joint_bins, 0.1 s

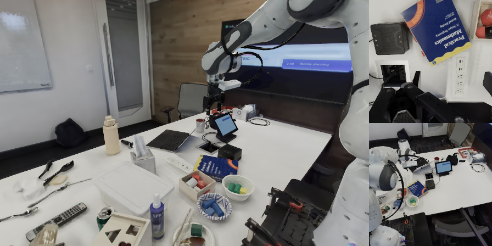R joints -27 24 4 -101 -7 126 -15, 604 -269 358, 0 -6 -100, 8 99 -6, 87. Camera 89 532 647, 63 -70 -35, -74 -68 2

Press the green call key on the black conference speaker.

121 142 128 136 128 134 119 255
